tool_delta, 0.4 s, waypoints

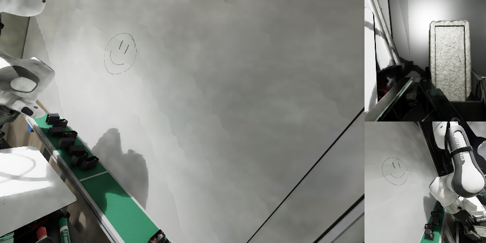R -524 488 446, -18 93 -32, -87 0 50, 50. Camera 511, 12 23 97, 89 -45 0

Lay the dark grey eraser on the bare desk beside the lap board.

R501506500499502501460
